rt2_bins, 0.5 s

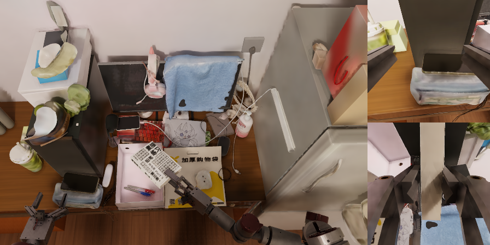R 372 15 201, 67 74 -1, 15 -12 98, 26. L 321 459 185, 93 -6 -35, -8 -100 -5, 83. Camera -24 -15 1322, 49 -3 -87, -4 -100 1

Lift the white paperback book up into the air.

0 127 131 132 128 126 132 255 130 124 129 127 126 126 0
